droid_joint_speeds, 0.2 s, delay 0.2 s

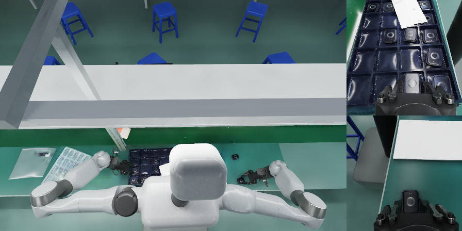R joints 41 -14 -116 86 6 33 -54, 164 -475 15, -6 46 -89, 99 12 0, 39. L joints 125 1 -52 -110 -21 -5 43, 241 276 90, -1 -58 -82, -100 3 -1, 39. Camera -95 41 1456, 49 -3 -87, -3 -100 1

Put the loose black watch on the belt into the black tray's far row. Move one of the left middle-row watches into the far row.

[-0.04, -0.21, 0.36, 0.16, 0.02, -0.05, -0.35, 0.65, -0.15, -0.31, -0.19, -0.13, 0.12, 0.16, 0.41, 0.65]
